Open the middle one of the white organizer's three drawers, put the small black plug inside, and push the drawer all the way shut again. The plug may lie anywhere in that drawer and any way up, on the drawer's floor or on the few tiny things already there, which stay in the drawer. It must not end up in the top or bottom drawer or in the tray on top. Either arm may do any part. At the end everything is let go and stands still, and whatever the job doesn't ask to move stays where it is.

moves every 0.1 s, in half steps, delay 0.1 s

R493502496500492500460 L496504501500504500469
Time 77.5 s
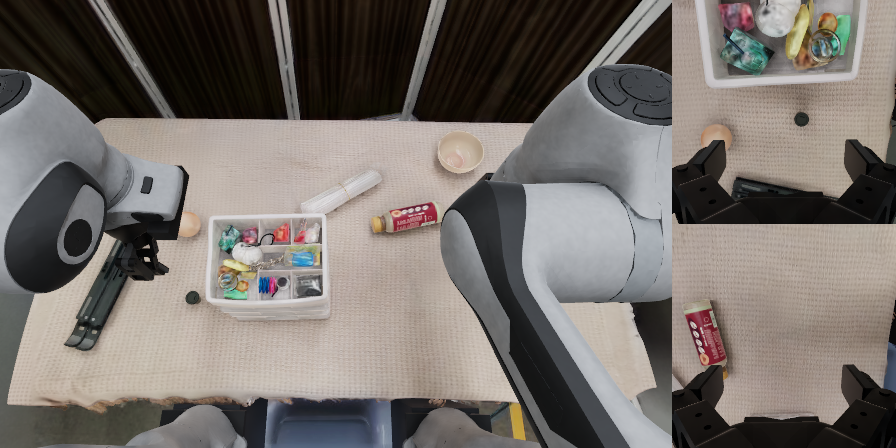C568 R555636295501600500500500400085e555552176 L432639297499600498499498400085e429551181

R487504493500486500460 L490506500500508500469
R468508480502464500460 L477518501500520500472
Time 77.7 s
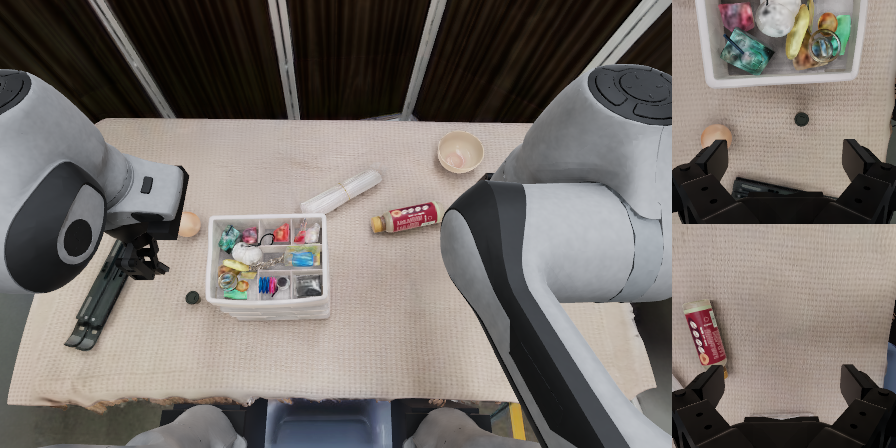C568 R555636295501600500501500400076e555552176 L432639297499600498498498400075e429551181

R448514468502448500461 L463530500500532502487
R423520450504422501475 L449554497498544502500
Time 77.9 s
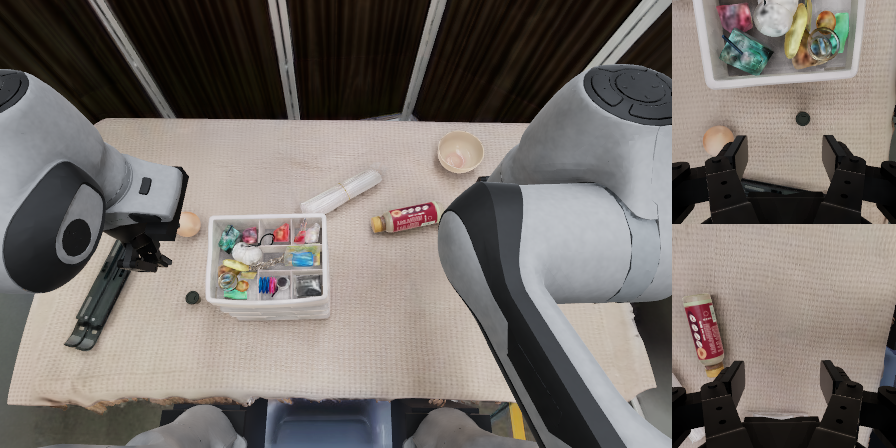C568 R553636295501600500509500400049e555552176 L431639297500600499494499400054e429551181

R404528433506404499487 L443574491497554503500
R395532423506390499500 L446596486496560501500
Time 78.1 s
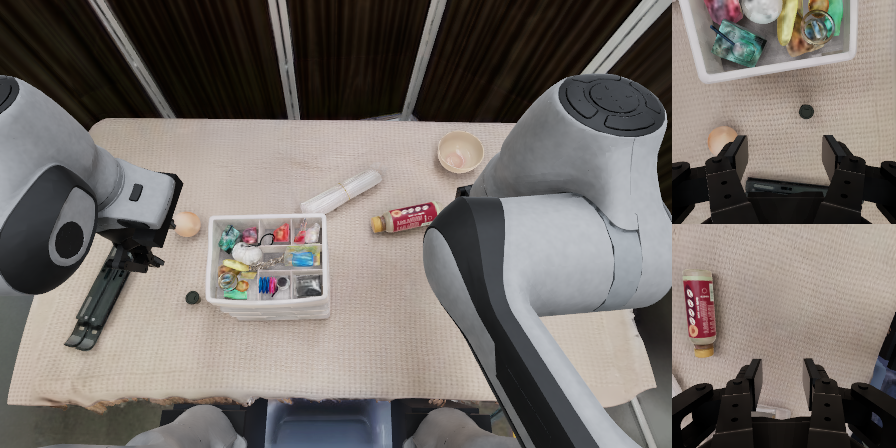C568 R548637293502600500528500404030e558553174 L427641297499600499483499401054e428551181

R390534417508382500500 L453608483494562501500
R390534417511378498500 L464618479492564500500
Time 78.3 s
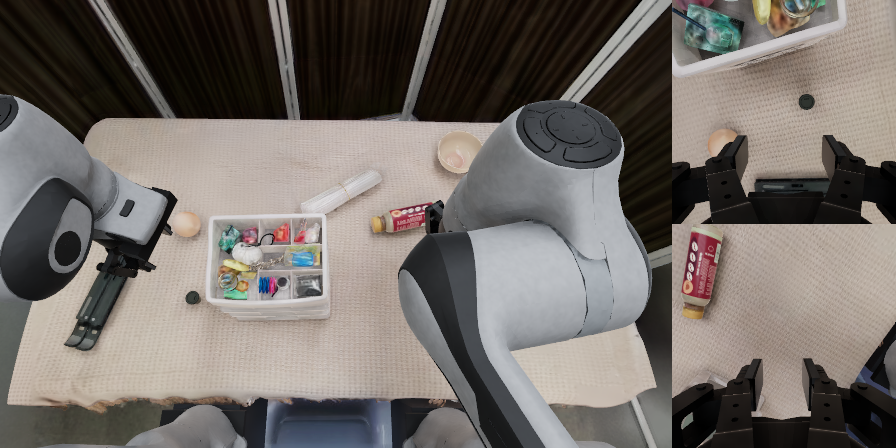C568 R539638288501600501554500416030e563556171 L423647297499600499469499405054e427550182

R391536420511378498500 L472624477492564500500
R395536423511378496500 L479632475490564500500
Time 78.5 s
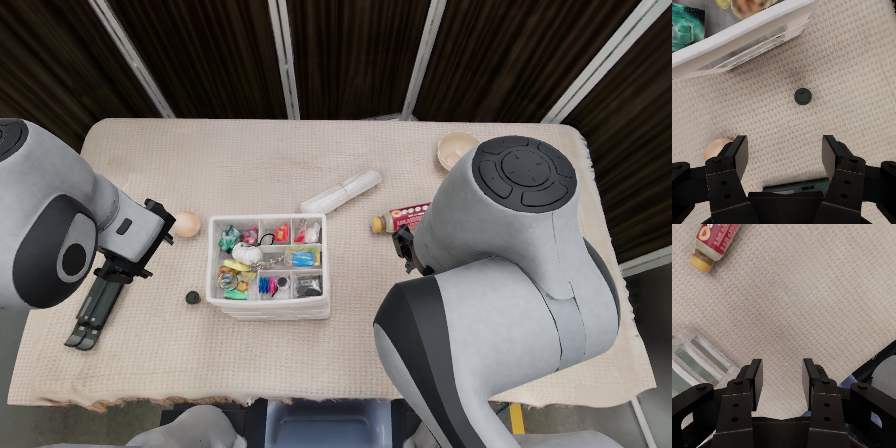C568 R531640282501600503577501437030e570558168 L420655295499600498455498411054e425549185

R396538425510378494500 L484638470490564500500
R399538430510378492500 L489636469490562500500
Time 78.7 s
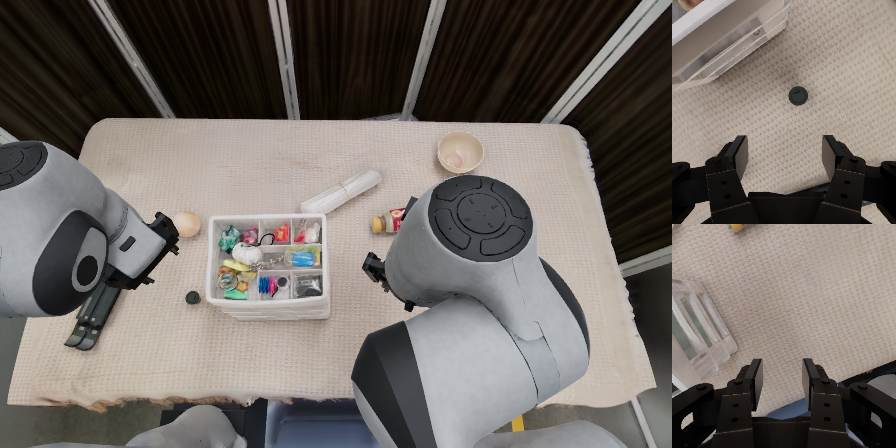C568 R522642277500600505593502464030e577561168 L418663294499600497442497419054e424548189

R401540432510376492500 L493632470490558500500
R409544440510376490500 L496616472490548500500
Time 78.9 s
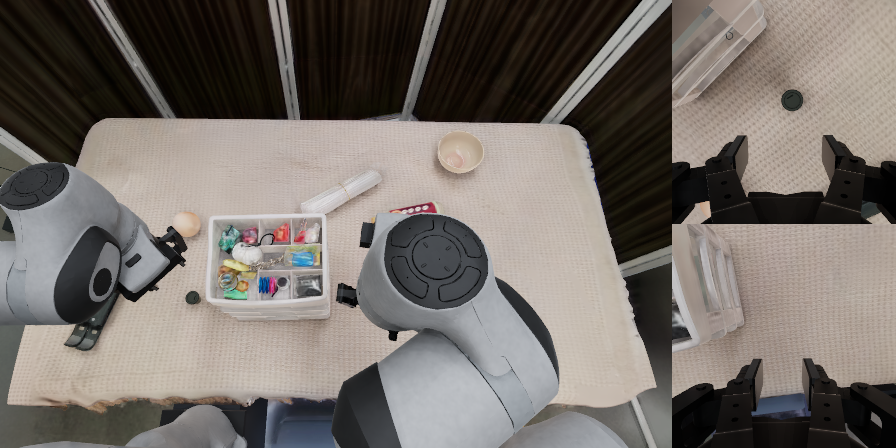C568 R514644271499600507600501494030e583561170 L418672292499600495430496428054e423546195

R415546448511376486500 L498600475490542500500
R421552458512378484500 L496576481491530502500
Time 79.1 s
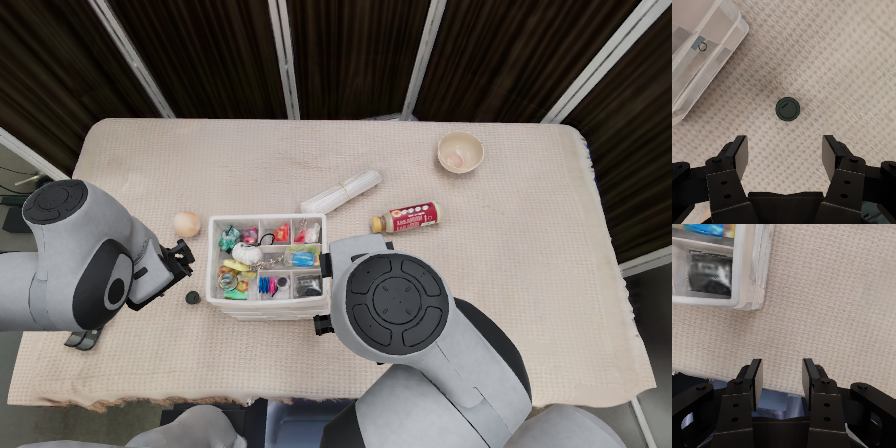C568 R506646267498599510597500526030e588561174 L418680290499600494423496437054e423545201

R422558466512378482500 L497556485493524503500
R426564475511378478500 L496536489496516501500
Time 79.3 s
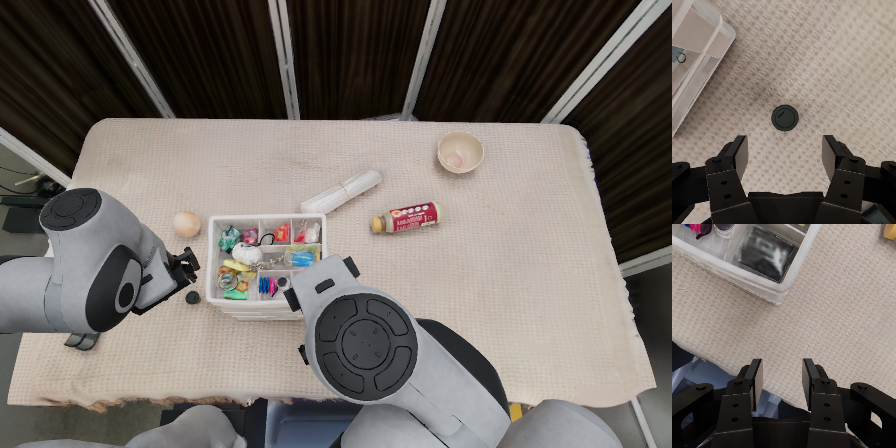C568 R500648263497599513584496554030e592560179 L418685289499600492419494442054e423544207

R429568480512378476500 L498522491498510502500
R432572484510378474500 L497514493500508502500
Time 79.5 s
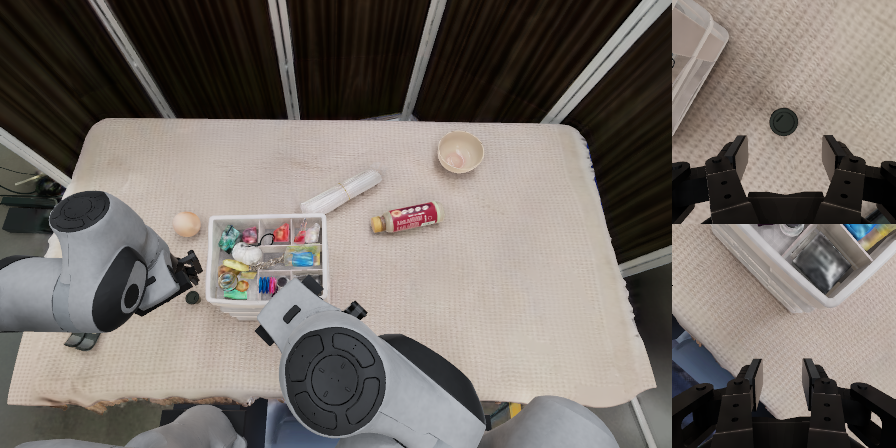C568 R495652261496599517563489577030e592558184 L418687289499600491417494445054e423544210

R435574487511380472500 L497510493500506502500
R438576492509380469500 L497510493
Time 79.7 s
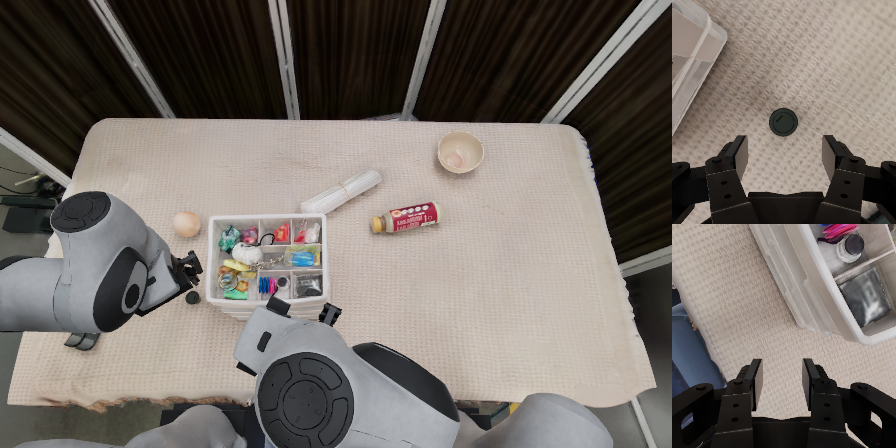C568 R490655260496598520536483592030e589554190 L418688289498600491417494445054e423544211

R442578495511380470500 L497510493
R443578499511380468500 L497510493
